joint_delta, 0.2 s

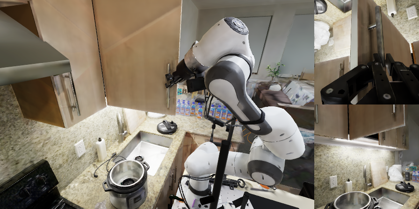R joints -22 -68 19 -102 -3 82 27, 180 82 900, 64 -44 -63, 57 82 0, 12. Camera -11 709 1081, 34 -86 -39, -93 -37 0

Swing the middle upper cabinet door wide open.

R475516532540517472521488
